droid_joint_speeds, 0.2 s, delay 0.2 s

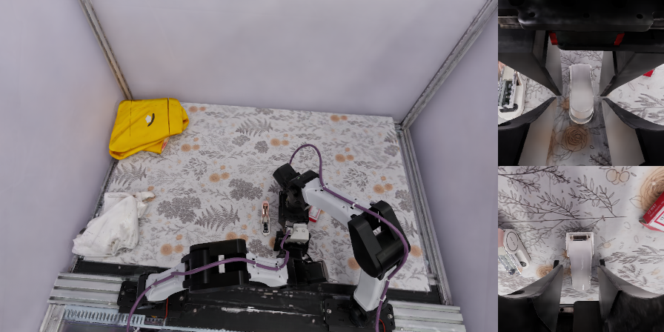R joints 36 109 73 -51 2 35, 253 -101 40, 8 0 -100, 2 -100 0, 41. L joints -80 130 76 -9 -71 -63, 231 -100 25, 97 2 -25, 2 -100 1, 52. Camera -106 25 987, 52 3 -86, 8 -100 2

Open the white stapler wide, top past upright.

[0.00, 0.00, 0.00, 0.00, 0.00, 0.00, 0.54, 0.00, 0.03, 0.02, 0.00, 0.00, 0.00, 0.42]
